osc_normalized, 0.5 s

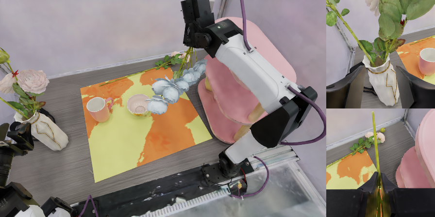R 409 -271 352, 85 -36 -38, -40 -92 -4, 4. L 238 342 285, 99 -14 10, -11 -97 -20, 49. Camera -124 -3 736, 55 -15 -82, -28 -96 0

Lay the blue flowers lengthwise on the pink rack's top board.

[0.053, -0.418, 0.336, 0.009, -0.018, 0.120, 1.00, 0.000, 0.000, 0.000, 0.000, 0.000, 0.000, -0.16]
